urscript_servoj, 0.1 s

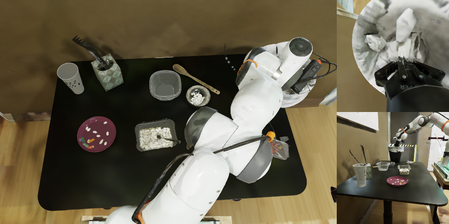R joints -39 54 0 -66 2 142 -87, 669 -537 219, 29 -22 -93, -67 65 -37, 9. Camera 33 -48 1137, 45 0 -89, 1 -100 0
servoj([-0.6822, 0.9436, 0.0068, -1.1583, 0.0306, 2.4847, -1.5217])
rq_move(230)

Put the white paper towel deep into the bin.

servoj([-0.6765, 0.9236, 0.0015, -1.1927, 0.0193, 2.5130, -1.5191])
rq_move(254)
